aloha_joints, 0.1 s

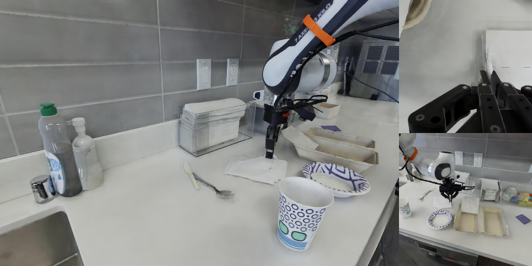R joints 7 18 -16 -124 8 142 -40, 559 -81 29, 0 0 -100, -44 90 0, 8. Camera 232 488 340, 72 -59 -36, -63 -78 1
[0.129, 0.308, -0.276, -2.172, 0.143, 2.479, -0.707, 0.09]

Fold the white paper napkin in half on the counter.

[0.127, 0.311, -0.276, -2.168, 0.144, 2.477, -0.709, 0.00]
